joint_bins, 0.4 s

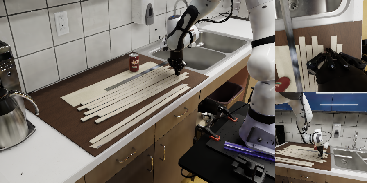R joints -17 31 -6 -118 -15 150 -95, 546 -259 208, -2 -20 -98, -99 12 0, 11. Camera -171 959 881, 56 -67 -50, -77 -64 0

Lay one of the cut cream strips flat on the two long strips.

104 123 139 129 150 120 93 113
